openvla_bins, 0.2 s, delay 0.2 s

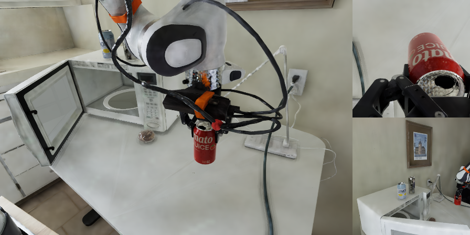R 83 55 547, 10 80 59, -89 -19 41, 65. Camera 504, -5 -87 -49

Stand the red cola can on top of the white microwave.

119 93 134 127 121 124 186
